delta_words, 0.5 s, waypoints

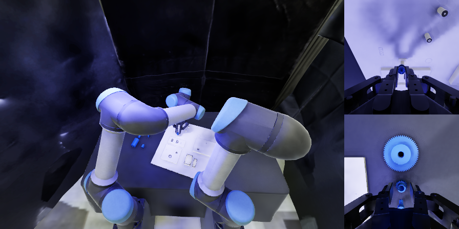R 376 899 548, 0 100 0, 94 0 -34, 31. L 21 878 602, -16 88 -44, 94 0 -34, 12. Camera 932, -2 76 65, 100 2 0

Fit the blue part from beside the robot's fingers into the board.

R tipaway 0 L right 1 down 4 near 2 tipaway 0 close 12
